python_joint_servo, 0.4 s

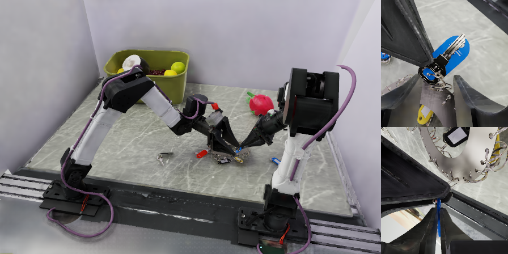R joints -6 91 54 -55 -43 14, 227 -205 103, 4 68 -74, -32 -69 -65, 4. L joints -49 131 72 46 68 24, 222 -179 85, -45 -89 -8, -86 46 -21, 31. Camera -452 -143 705, 77 14 -62, 17 -98 0
right.servo_j([-0.101, 1.581, 0.949, -0.964, -0.751, 0.248])
right.gripper.move(0.004)
left.servo_j([-0.852, 2.288, 1.258, 0.800, 1.181, 0.423])
left.gripper.move(0.031)

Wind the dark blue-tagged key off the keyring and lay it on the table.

right.gripper.move(0.000)
left.servo_j([-0.855, 2.292, 1.233, 0.825, 1.137, 0.388])
